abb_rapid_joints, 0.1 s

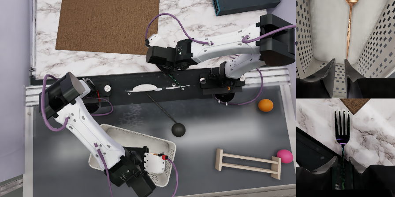R joints 80 84 45 -32 17 37, 74 -46 29, 32 24 -91, 63 -78 2, 22. L joints -147 106 85 -67 -5 -49, -279 129 97, 1 -11 -99, -99 12 -3, 18. Camera -176 42 849, 14 -1 -99, -8 -100 0
T_ROB_R: MoveAbsJ [79.9,83.8,44.7,-32.1,16.5,37.1], vmax, fine, tool0;
T_ROB_R: g_MoveTo 21.5;
T_ROB_L: MoveAbsJ [-146.8,105.6,85.5,-66.9,-4.9,-49.4], vmax, fine, tool0;
T_ROB_L: g_MoveTo 18.5;

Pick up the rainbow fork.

T_ROB_R: MoveAbsJ [80.1,85.1,44.5,-30.8,17.0,37.6], vmax, fine, tool0;
T_ROB_R: g_MoveTo 22.2;
T_ROB_L: MoveAbsJ [-146.5,103.5,91.5,-74.4,-4.3,-49.1], vmax, fine, tool0;
T_ROB_L: g_MoveTo 17.8;
